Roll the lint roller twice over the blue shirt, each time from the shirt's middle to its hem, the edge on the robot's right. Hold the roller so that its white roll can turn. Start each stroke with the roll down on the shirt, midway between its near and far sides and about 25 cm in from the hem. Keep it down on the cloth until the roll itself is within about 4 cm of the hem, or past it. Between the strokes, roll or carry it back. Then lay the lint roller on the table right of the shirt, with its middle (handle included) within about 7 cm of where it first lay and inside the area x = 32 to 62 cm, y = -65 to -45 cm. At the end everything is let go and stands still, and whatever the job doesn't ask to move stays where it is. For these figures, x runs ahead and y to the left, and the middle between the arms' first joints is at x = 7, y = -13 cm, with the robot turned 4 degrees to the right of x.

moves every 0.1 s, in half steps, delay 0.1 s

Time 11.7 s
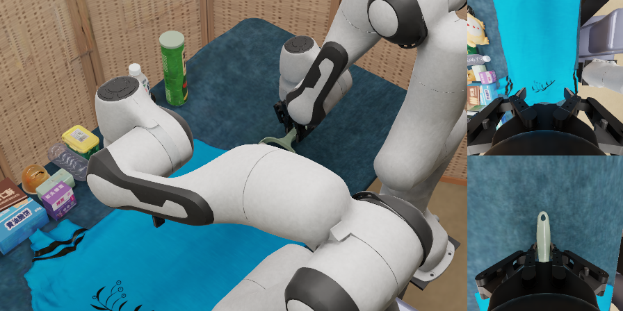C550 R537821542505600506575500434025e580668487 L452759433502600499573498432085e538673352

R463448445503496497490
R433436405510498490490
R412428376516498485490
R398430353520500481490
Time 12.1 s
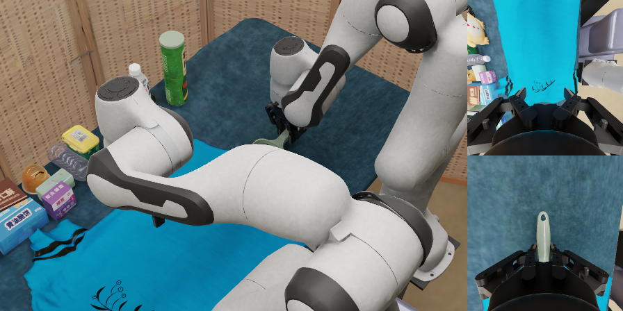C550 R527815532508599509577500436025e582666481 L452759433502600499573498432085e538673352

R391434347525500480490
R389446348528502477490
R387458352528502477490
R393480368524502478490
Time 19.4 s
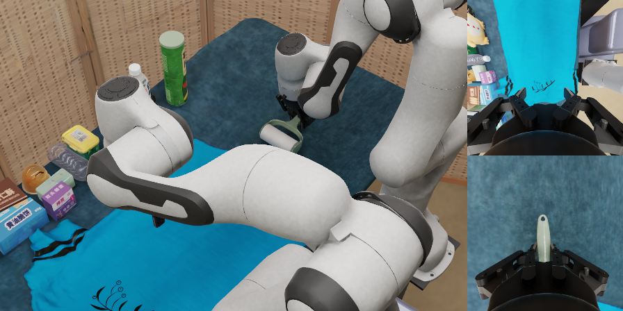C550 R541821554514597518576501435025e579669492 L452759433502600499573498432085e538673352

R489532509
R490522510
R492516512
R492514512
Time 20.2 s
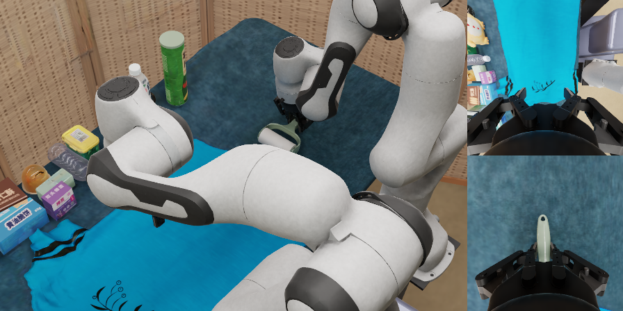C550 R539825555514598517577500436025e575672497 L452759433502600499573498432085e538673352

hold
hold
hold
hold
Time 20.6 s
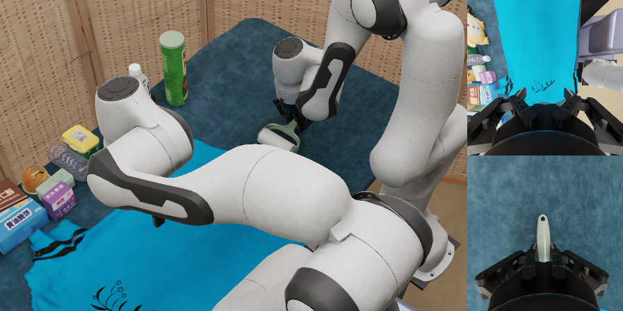C550 R539825555514598517577500436025e575672497 L452759433502600499573498432085e538673352

R500498497500500500540
R500498497500500500540
R502498499500500500540
R502498499500500500540
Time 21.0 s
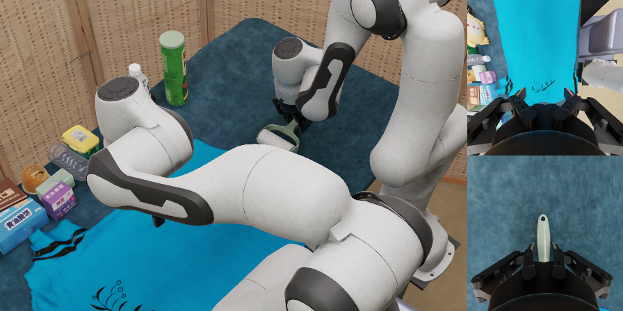C550 R539825555514598517577500436039e575672497 L452759433502600499573498432085e538673352

R502498499500500500540
R502498499500500500532
R502498499500500500523
R502498499500500500514
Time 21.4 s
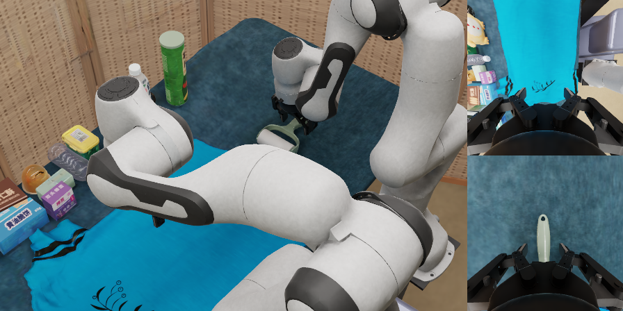C550 R539825555514598517577500436076e575672497 L452759433502600499573498432085e538673352

R502500499500500500505
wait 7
R502480499
R502460499
R500422497492500506500
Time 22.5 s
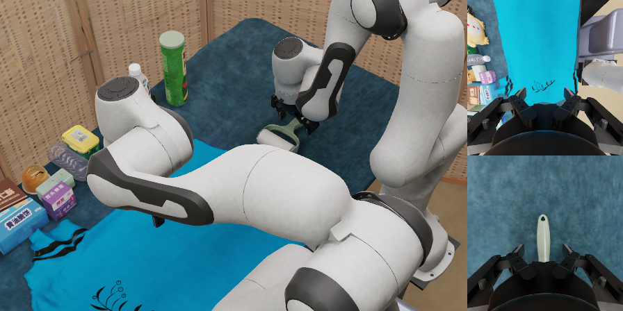C550 R539825555514598517577501436085e576671496 L452759433502600499573498432085e538673352

R503388495485500510500
R504356492477498516500
R508336488474496519500
R507354484475496520500
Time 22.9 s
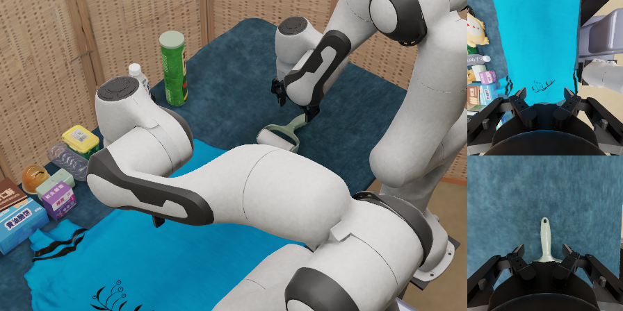C550 R538808556508599509575500434085e584667485 L452759433502600499573498432085e538673352

R505376483480496519500
R503424485484496513500
R500462487488494507500
R497488490491494505500
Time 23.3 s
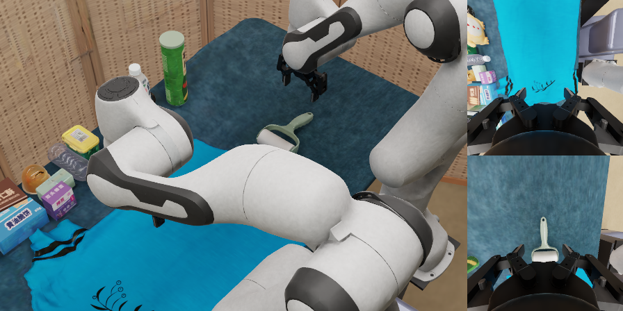C550 R540792556502600504575501434085e594665473 L452759433502600499573498432085e538673352

R495500491493496504500
R494502492493496504500
R494502492493496504500
R495502494494498502500
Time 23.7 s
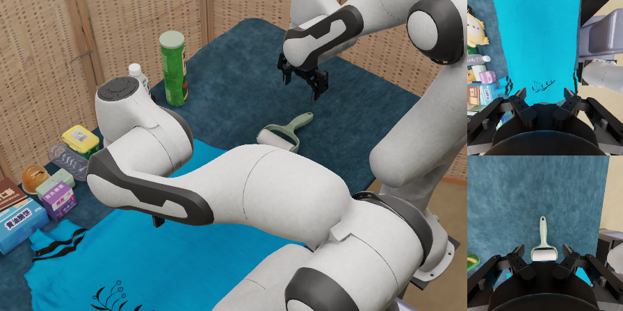C550 R539792555501600502576501435085e595665472 L452759433502600499573498432085e538673352

R496500498
R496500501
R497498503
R498500504
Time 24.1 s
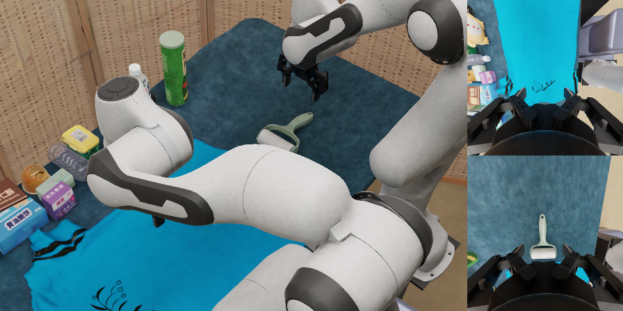C550 R539792554500600500576500435085e595665472 L452759433502600499573498432085e538673352

hold
hold
hold
hold
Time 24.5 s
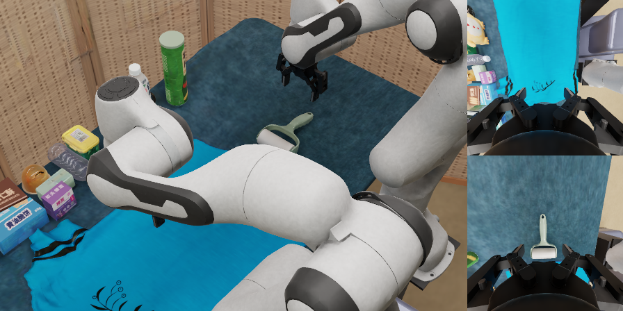C550 R539792554500600500576500436085e594665473 L452759433502600499573498432085e538673352

hold
hold
hold
hold
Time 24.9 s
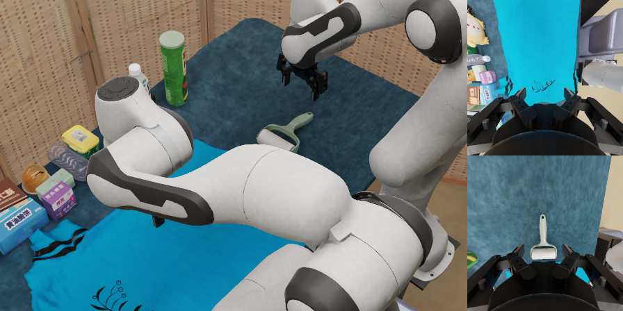C550 R539793554500600500576500435085e594665473 L452759433502600499573498432085e538673352

hold
hold
hold
hold
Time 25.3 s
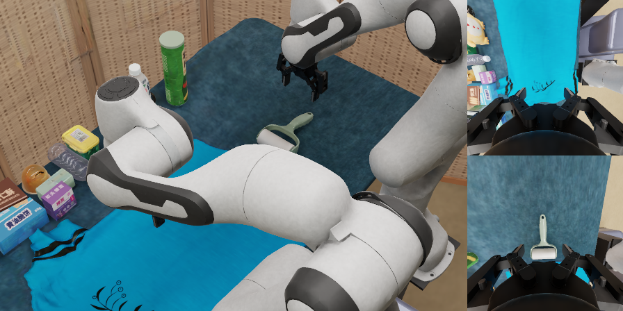C550 R539793554500600500576500435085e594665473 L452759433502600499573498432085e538673352

hold
hold
hold
hold
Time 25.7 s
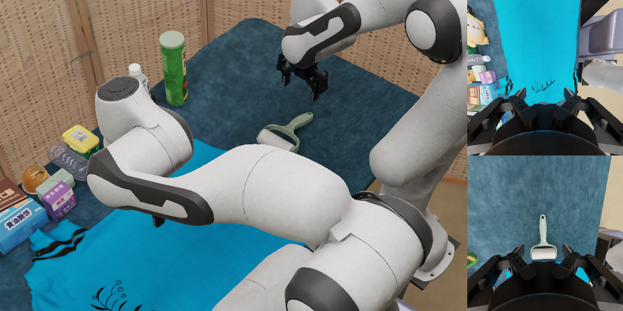C550 R539793554500600500576500435085e594665473 L452759433502600499573498432085e538673352

hold
hold
hold
hold
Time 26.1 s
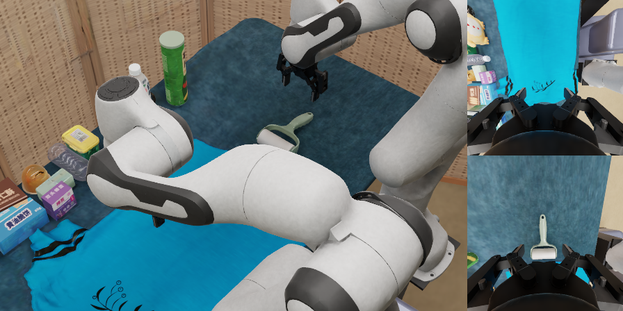C550 R539793554500600500576500435085e594665473 L452759433502600499573498432085e538673352

done
